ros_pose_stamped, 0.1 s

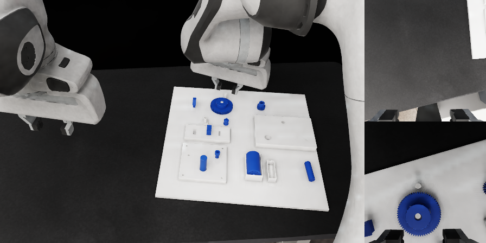R 611 -177 82, 2 3 -100, -43 -90 -3, 32. L 332 191 257, 0 0 -100, -26 -97 0, 43. Camera -121 3 710, 70 -6 -71, -8 -100 0
right_pose: {position: {x: 0.6112, y: -0.1770, z: 0.0821}, orientation: {x: -0.975, y: 0.221, z: -0.004, w: 0.017}}
right_gripper: {position: 0.0322}
left_pose: {position: {x: 0.3323, y: 0.1912, z: 0.2571}, orientation: {x: -0.991, y: 0.132, z: 0.001, w: 0.001}}
left_gripper: {position: 0.0426}

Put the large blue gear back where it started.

right_pose: {position: {x: 0.6125, y: -0.1698, z: 0.0628}, orientation: {x: -0.974, y: 0.226, z: 0.000, w: -0.002}}
right_gripper: {position: 0.0321}
left_pose: {position: {x: 0.3324, y: 0.1913, z: 0.2573}, orientation: {x: -0.991, y: 0.132, z: 0.002, w: 0.001}}
left_gripper: {position: 0.0433}
